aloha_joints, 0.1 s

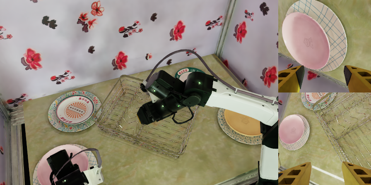R joints 54 106 115 -65 8 38, 290 51 278, 44 37 -82, 29 -92 -25, 43. L joints 12 54 39 -48 3 98, 220 346 117, 45 6 -89, -89 -7 -46, 59. Camera -196 262 964, 64 -24 -73, -35 -94 0
[0.208, 0.935, 0.675, -0.834, 0.049, 1.713, 0.63, 0.938, 1.843, 2.002, -1.128, 0.148, 0.667, 0.46]

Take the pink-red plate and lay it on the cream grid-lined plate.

[0.195, 0.917, 0.718, -0.922, 0.036, 1.706, 0.64, 0.938, 1.843, 2.002, -1.128, 0.148, 0.667, 0.45]
